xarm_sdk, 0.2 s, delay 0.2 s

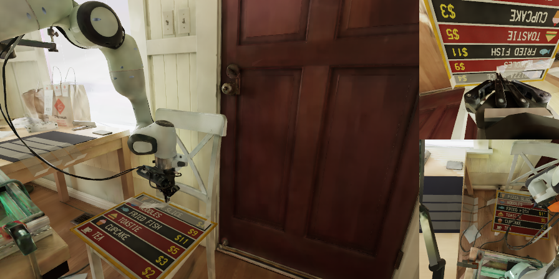R 515 -88 -181, 4 10 -99, -5 99 10, 2. Camera -20 -708 325, 77 57 -29, 59 -81 -1
arm.set_servo_cartesian([515.2, -87.8, -180.8, 174.4, 2.6, -177.6])
arm.set_gripper_position(17)

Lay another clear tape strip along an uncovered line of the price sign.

arm.set_servo_cartesian([520.5, -137.9, -232.7, 177.6, 3.1, -176.5])
arm.set_gripper_position(1)
